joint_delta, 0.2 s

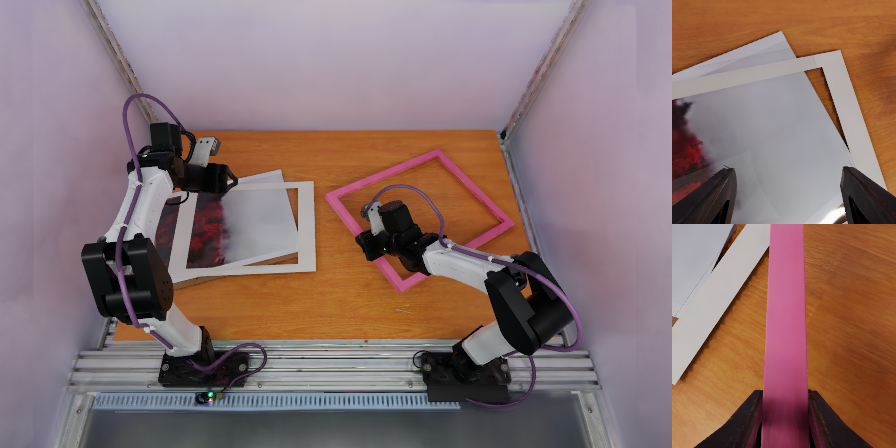R joints 34 86 41 -1 -8 8, 309 -72 91, 50 49 -72, 54 -82 -19, 20. L joints 7 95 81 -47 27 9, 411 278 199, 48 -40 -78, -25 -92 31, 56. Camera -163 4 967, 51 -1 -86, 0 -100 1

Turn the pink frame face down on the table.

R446459552438384605480 L467450433579563520499
